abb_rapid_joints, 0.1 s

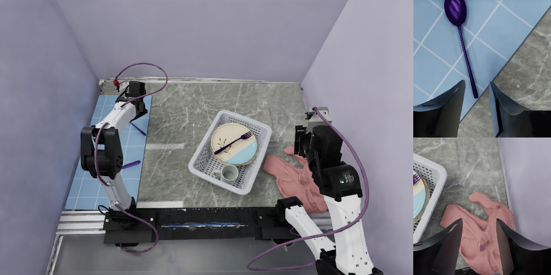R joints 10 40 67 -58 22 -4, 194 -336 317, 85 -23 -47, -13 -96 25, 45. L joints -5 106 80 -28 -26 -33, 454 324 114, 55 40 -74, 59 -81 0, 33. Camera -175 24 970, 50 -3 -86, -2 -100 2
T_ROB_R: MoveAbsJ [9.7,39.5,66.9,-57.9,21.8,-4.0], vmax, fine, tool0;
T_ROB_R: g_MoveTo 45.5;
T_ROB_L: MoveAbsJ [-5.3,106.4,79.7,-28.4,-26.3,-32.5], vmax, fine, tool0;
T_ROB_L: g_MoveTo 32.8;

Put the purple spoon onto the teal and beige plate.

T_ROB_R: g_MoveTo 45.8;
T_ROB_L: MoveAbsJ [-2.7,111.3,81.2,-27.0,-29.6,-36.0], vmax, fine, tool0;
T_ROB_L: g_MoveTo 33.6;
